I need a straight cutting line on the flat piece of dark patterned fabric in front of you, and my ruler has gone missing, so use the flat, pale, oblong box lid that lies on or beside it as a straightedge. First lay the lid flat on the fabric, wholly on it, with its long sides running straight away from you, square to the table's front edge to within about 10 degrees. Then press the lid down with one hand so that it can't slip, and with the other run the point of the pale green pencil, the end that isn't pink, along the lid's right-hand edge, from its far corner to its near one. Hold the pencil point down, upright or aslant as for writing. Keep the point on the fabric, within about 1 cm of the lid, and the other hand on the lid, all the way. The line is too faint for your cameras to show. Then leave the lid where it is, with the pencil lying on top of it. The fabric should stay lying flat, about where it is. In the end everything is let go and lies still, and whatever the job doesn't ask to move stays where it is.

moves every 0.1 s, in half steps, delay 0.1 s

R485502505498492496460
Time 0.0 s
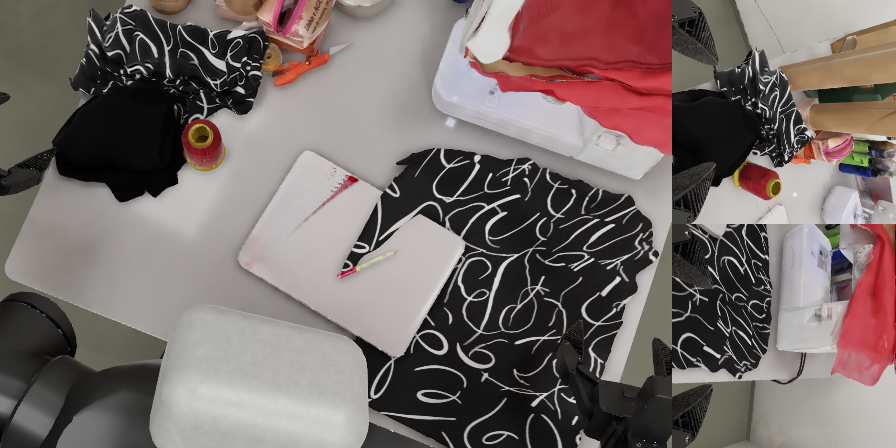C581 R592791263518560578597502477092e525779165 L406789331560560554566501425093e387769217

R469502510495484494460
R436506519487466486460
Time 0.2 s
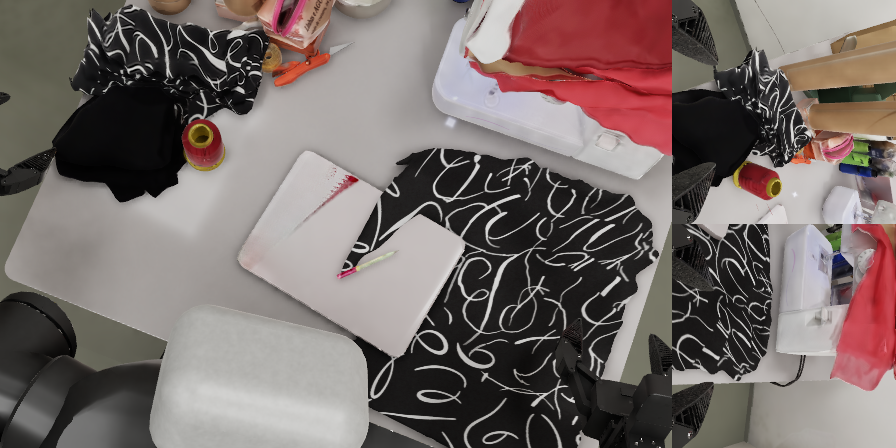C581 R590791264516560578598500480080e526778163 L406789331560560554566501425093e387769217

R415506527483450477463
R407510528479442474479
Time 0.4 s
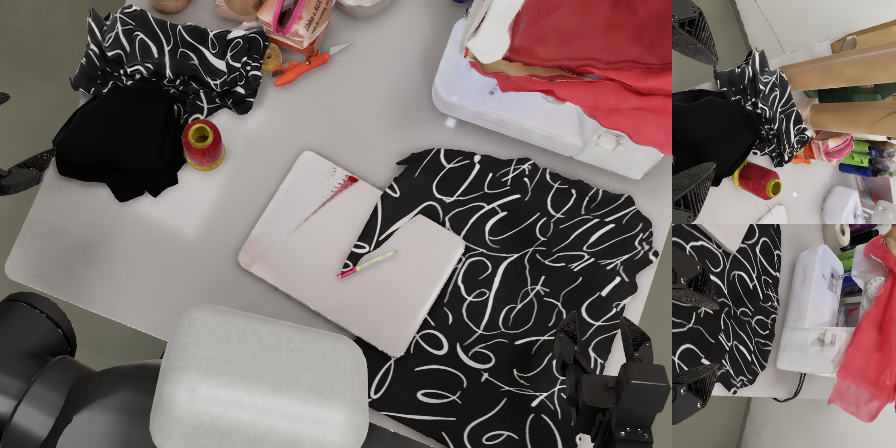C581 R583791266509563577600494493051e531776159 L406789331560560554566501425093e387769217

R413512526477442475488e620454468
R417512526479440474500e631450491
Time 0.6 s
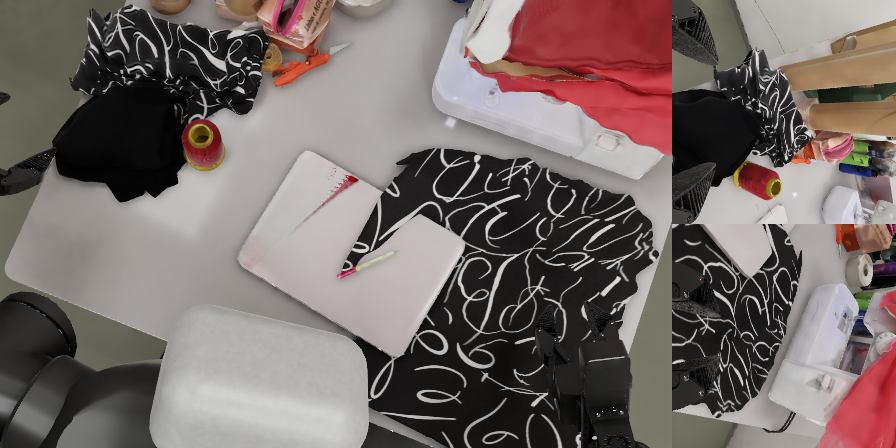C581 R574792269500568573598485514038e541772155 L406789331560560554566501425093e387769217

R423510523479440474500
R427512523479440474500
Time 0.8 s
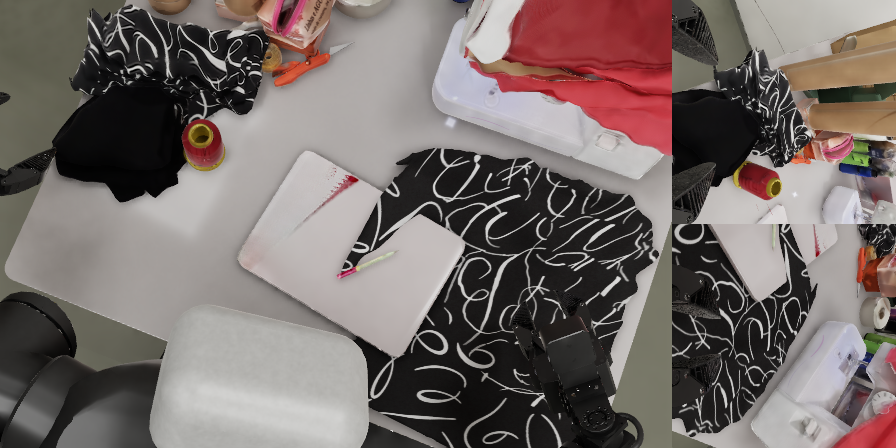C581 R566793271491574567591478536036e554767155 L406789331560560554566501425093e387769217

R433512523480440472500
R436514524480440472500
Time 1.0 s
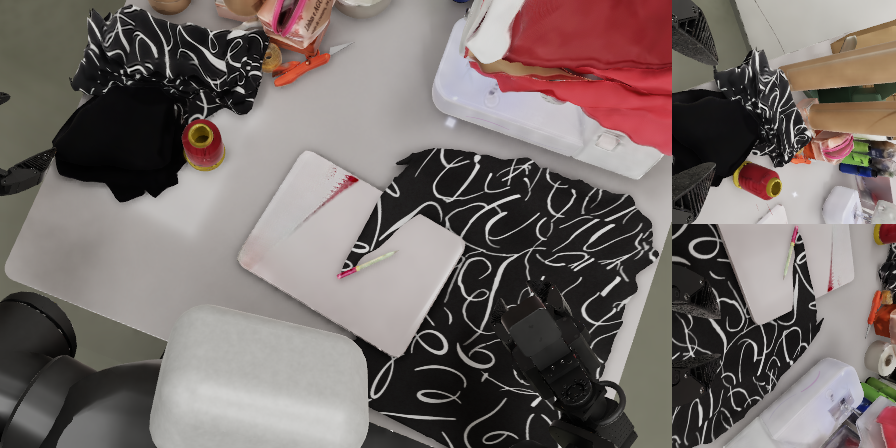C581 R559795273485580558579474556036e567761160 L406789331560560554566501425093e387769217

R436514524481440474500
R439516524481440474500
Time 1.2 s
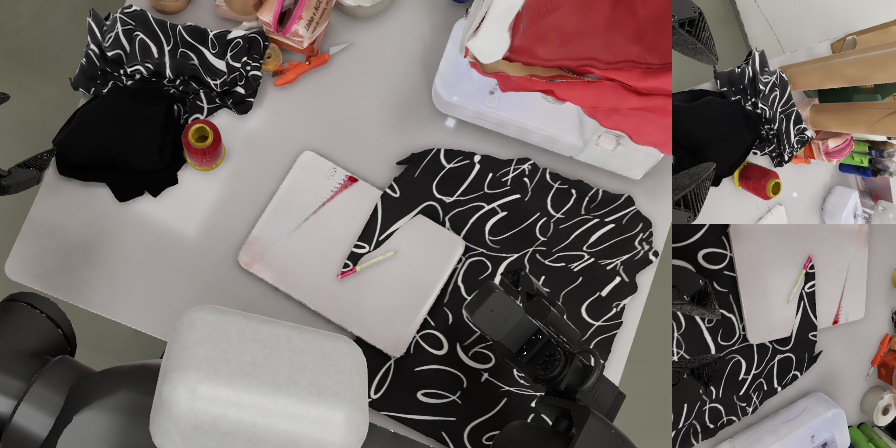C581 R551796275481585548562473573036e578756168 L406789331560560554566501425093e387769217

R439518524480440472500
R439520526480440472500
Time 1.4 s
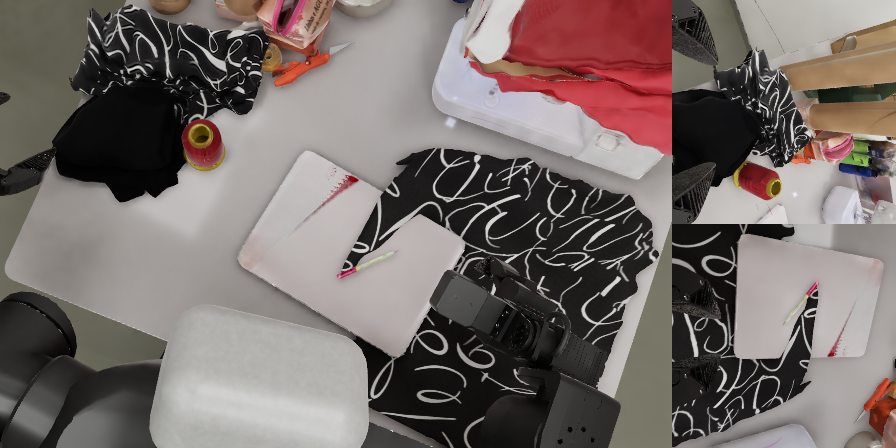C581 R543799277480592534537475589036e585752182 L406789331560560554566501425093e387769217

R436520528481440474500
R434526529481442474500
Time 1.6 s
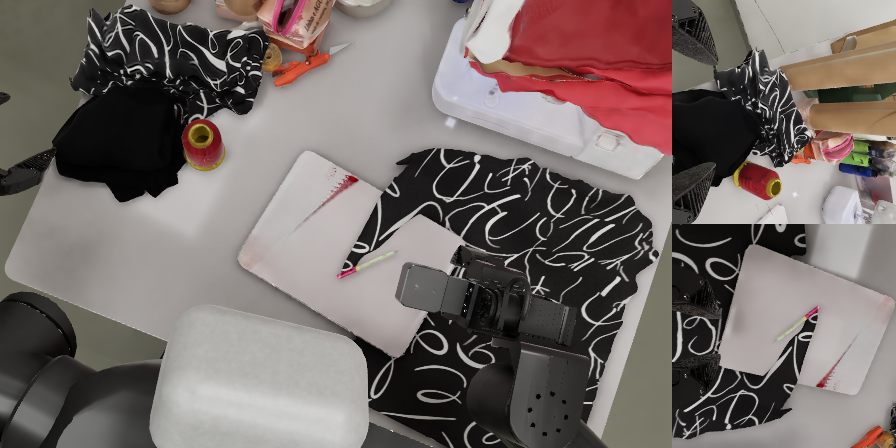C581 R538801279481595526520478595036e587751191 L406789331560560554566501425093e387769217

R431530528481442474500
R428536530481442474500
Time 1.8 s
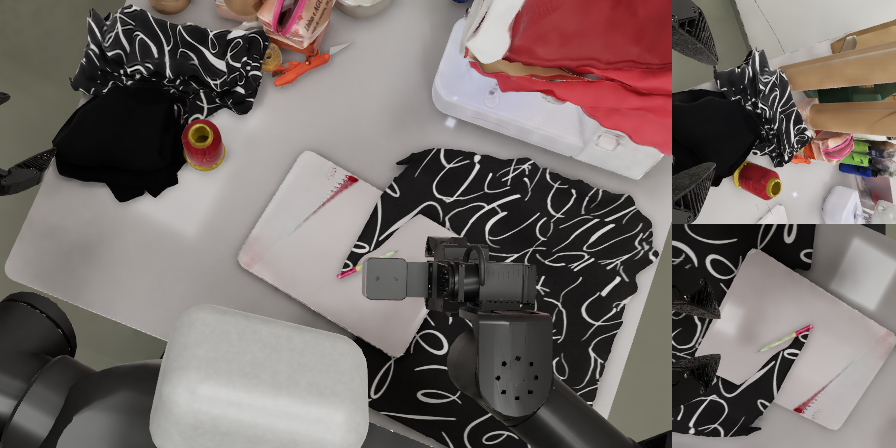C581 R531803281486598515498484599036e585751204 L406789331560560554566501425093e387769217

R426540530483444473500e463476632
R433546527486458480500e465472609
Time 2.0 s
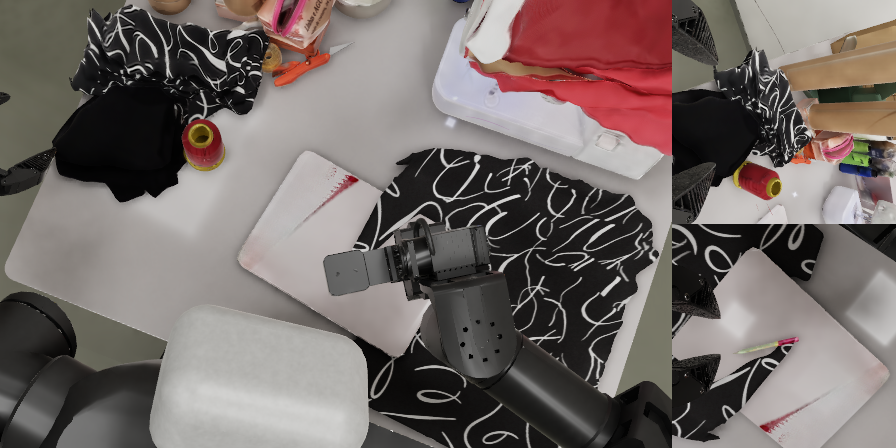C581 R523807284492600506476492597036e581751216 L406789331560560554566501425093e387769217

R449546524491470486500
R471538514497488493500
